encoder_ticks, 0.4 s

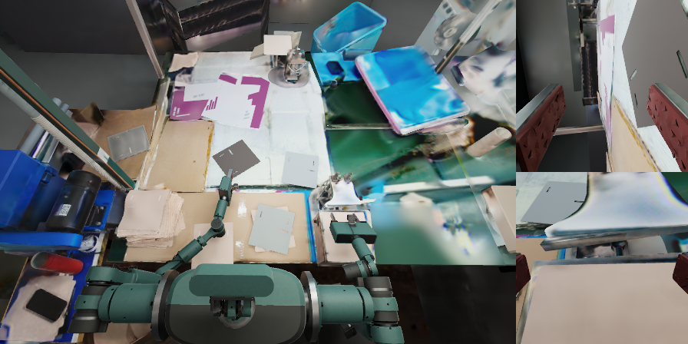R joints 89 -82 64 148 -16 -96 -159, 322 -420 203, 79 0 -61, -1 -100 -2, 86. L joints -87 -108 134 -75 95 37 5, 571 82 89, 98 -16 -15, -15 2 -99, 48. Camera 18 -36 1186, 46 -2 -89, 1 -100 2
3065,1115,2777,3736,1864,953,243,86,1054,824,3572,1192,3132,2468,2102,48

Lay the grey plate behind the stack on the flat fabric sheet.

3065,1115,2777,3736,1864,953,243,86,1013,815,3548,1201,2998,2425,2202,85
